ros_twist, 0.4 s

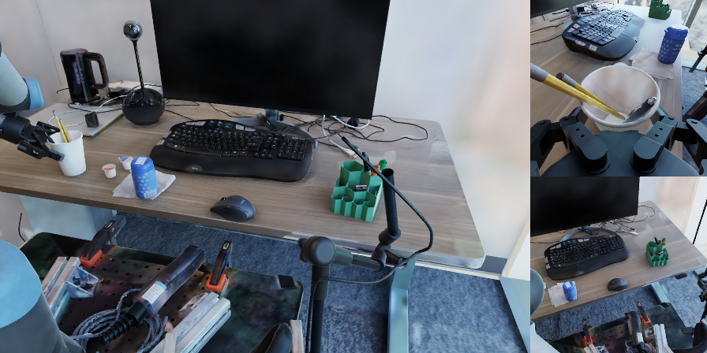R 574 435 69, 35 -76 -54, -91 -42 1, 85. Camera -167 -359 561, 82 24 -53, 28 -96 0

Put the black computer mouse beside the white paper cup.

twist: {linear: {x: -0.039, y: 0.084, z: 0.066}, angular: {x: 0.00, y: 0.00, z: 0.00}}
gripper: {position: 0.085}
